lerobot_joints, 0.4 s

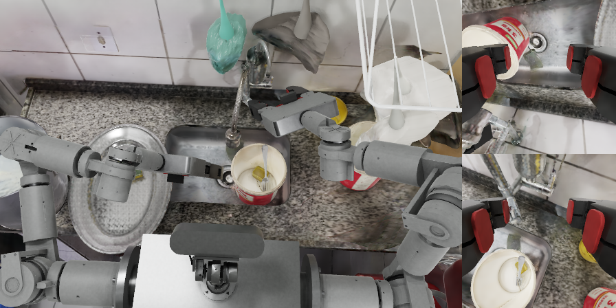R joints -103 -92 143 -115 -67 -31 -103, 603 -123 216, 65 24 -72, 40 -92 6, 106. L joints -16 77 -12 -116 -88 86 82, 394 95 111, 32 -27 -91, 19 96 -22, 106. Camera -129 -34 1334, 43 2 -90, 6 -100 0
{"right_j1.pos": -103.2, "right_j2.pos": -92.4, "right_j3.pos": 142.6, "right_j4.pos": -115.4, "right_j5.pos": -67.3, "right_j6.pos": -30.7, "right_j7.pos": -103.1, "right_grip.pos": 100, "left_j1.pos": -15.6, "left_j2.pos": 77.2, "left_j3.pos": -12.0, "left_j4.pos": -115.5, "left_j5.pos": -87.7, "left_j6.pos": 85.9, "left_j7.pos": 81.6, "left_grip.pos": 100}

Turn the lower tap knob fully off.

{"right_j1.pos": -103.7, "right_j2.pos": -91.8, "right_j3.pos": 143.0, "right_j4.pos": -115.5, "right_j5.pos": -68.9, "right_j6.pos": -32.0, "right_j7.pos": -101.7, "right_grip.pos": 100, "left_j1.pos": -15.6, "left_j2.pos": 77.2, "left_j3.pos": -12.0, "left_j4.pos": -115.5, "left_j5.pos": -87.7, "left_j6.pos": 85.9, "left_j7.pos": 81.6, "left_grip.pos": 100}
